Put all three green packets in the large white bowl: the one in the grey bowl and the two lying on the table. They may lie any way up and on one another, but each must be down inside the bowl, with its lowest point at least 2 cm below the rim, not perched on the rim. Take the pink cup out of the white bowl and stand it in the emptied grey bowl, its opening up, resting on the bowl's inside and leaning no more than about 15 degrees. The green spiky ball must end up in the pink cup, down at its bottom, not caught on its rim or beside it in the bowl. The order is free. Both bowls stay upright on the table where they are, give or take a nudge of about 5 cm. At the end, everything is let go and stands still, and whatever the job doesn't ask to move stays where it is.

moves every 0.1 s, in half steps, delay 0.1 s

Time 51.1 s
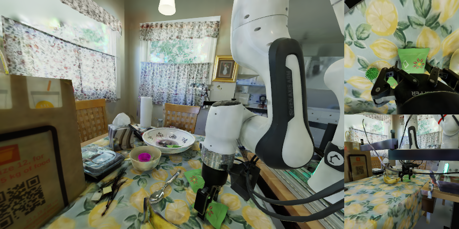C512 R537597325500600500432500427088e562429322

R500494500
R500494500
R500494500
R500496500
R500496500
hold
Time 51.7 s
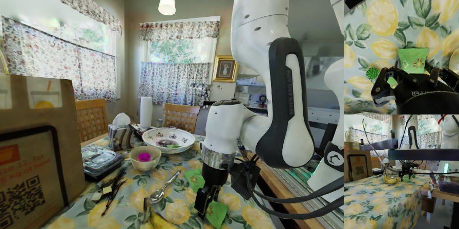C512 R537597325500600500432500427088e562429322

hold
hold
hold
hold
R500500500502500499482
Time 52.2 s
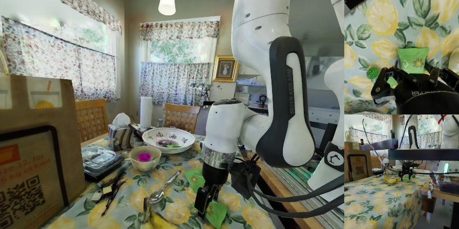C512 R537596325500600500432500427088e563428322

R500500500502500499482
R500500500502500499485
R500502500502500499487
R500502500500500497487
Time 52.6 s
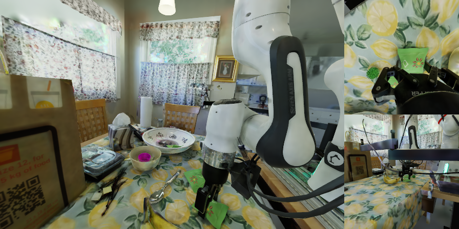C512 R537596325499600500432500427083e563428322

R501502502500500497487
hold
hold
hold
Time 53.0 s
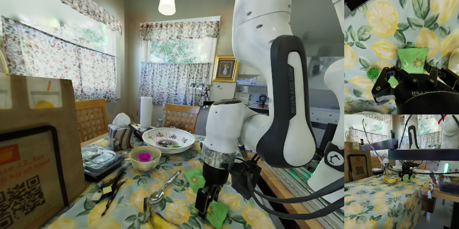C512 R537596325500600500432500427083e563428322

hold
hold
hold
hold
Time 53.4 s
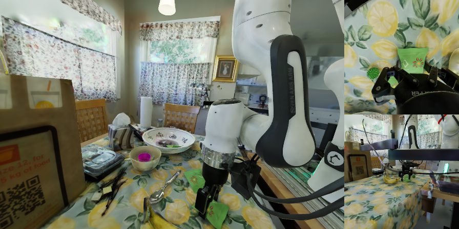C512 R537596325501600501432501427083e563428322

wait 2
R500482493
R504464485
R507440478500498503490
R509420471
R514386471498490501490
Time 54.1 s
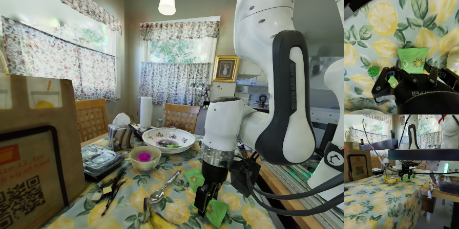C512 R536594324501600501432501427083e566425321

R516358474498484501490
R507368510498480501490
R500388552500478503490
R497416583502478503490
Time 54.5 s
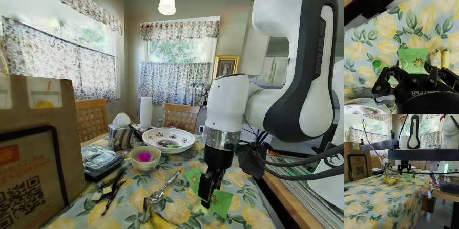C512 R535578321501600500437501422083e580414321

R492452593501480502490
R487476590500482503490
R479492585498482501490
R479498561498486501490
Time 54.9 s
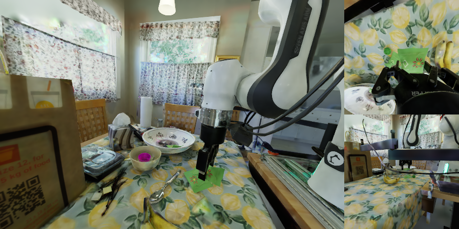C512 R534570335500600502445502417083e590408325

R473502563498486501490
R468506566497484500490
R465510579496484501490
R469512563496488501490
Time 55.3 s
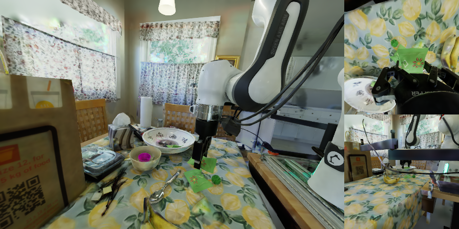C512 R531569346500600502451502413083e591409329

R467514567496486501490
R465514569496486501490
R462514578496484501490
R466512563496488501490
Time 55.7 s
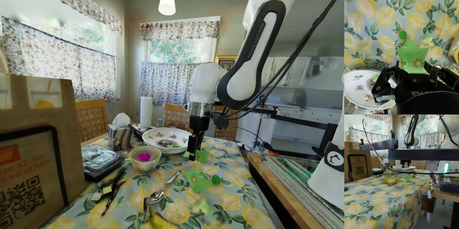C512 R527569358501600502456502410083e589411333

R466514566497486502490
R463514570497486502490
R460514579497484502490
R466514563496486501490
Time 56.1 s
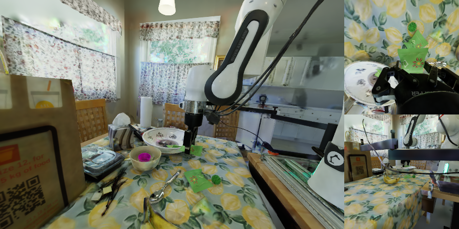C512 R524569369501600502462502408083e588413338

R465514569496486501490
R462516571496486501490
R457514582497484502490
R463514565497486502490
